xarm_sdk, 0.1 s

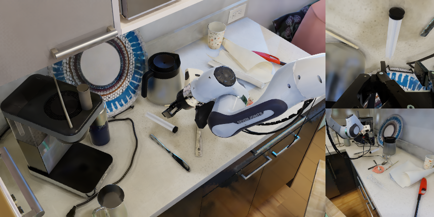R 726 -22 110, 58 -10 -81, 16 99 -1, 50. Camera 319 825 1100, 31 -61 -72, -89 -46 0
arm.set_servo_cartesian([725.7, -21.8, 110.4, -179.1, 36.3, 171.4])
arm.set_gripper_position(484)

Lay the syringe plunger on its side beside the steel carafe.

arm.set_servo_cartesian([708.2, -19.7, 109.6, -180.0, 35.0, 169.8])
arm.set_gripper_position(490)
